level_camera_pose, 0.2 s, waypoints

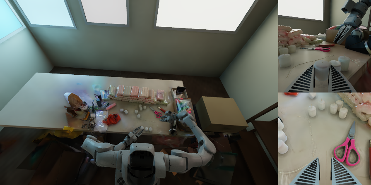R 298 1256 614, -53 80 26, 44 0 90, 28. L 68 1286 506, 71 15 69, 70 0 -72, 35. Camera 1327, 2 78 63, 100 -3 0
R574814403447580526544500590028 L517821376571515569570500428035

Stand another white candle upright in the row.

R574814403447580526544500590030 L518822376571515569570499428030
